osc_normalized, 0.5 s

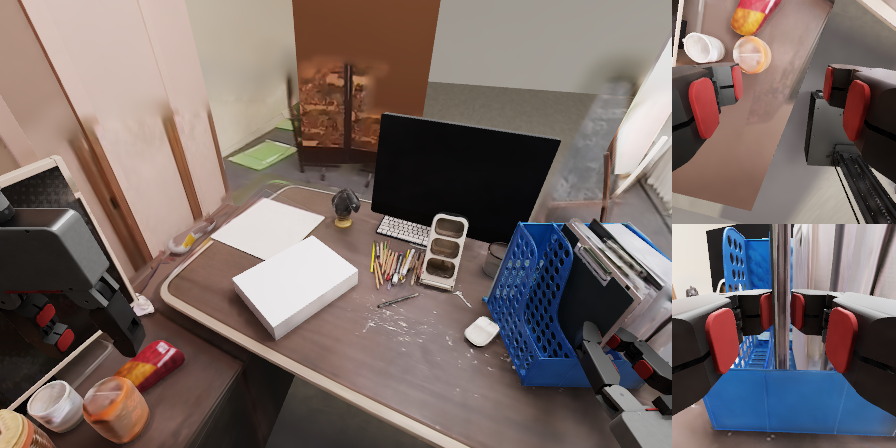R 548 -558 189, 100 1 0, 1 -100 0, 26. L 462 436 276, 2 1 -100, -3 -100 -1, 106. Base. Camera 132 -1 794, 80 1 -60, 0 -100 -1

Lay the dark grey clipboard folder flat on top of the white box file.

[0.095, 0.001, 0.021, -0.004, -0.003, -0.002, 1.00, 0.000, 0.000, 0.000, 0.000, 0.000, 0.000, -1.00, 0.000, 0.000, 0.000]
